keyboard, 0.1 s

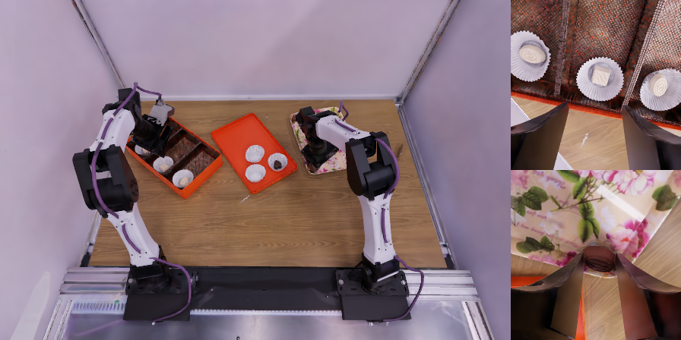R 194 925 599, 29 94 17, 56 -2 -83, 35. L -353 833 606, 17 92 35, 87 2 -49, 60. Camera 952, -2 85 53, 100 2 0

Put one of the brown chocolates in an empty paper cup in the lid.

R> a3 r17 s1 q3 x10 L> a2 r8 s4 i1 q4
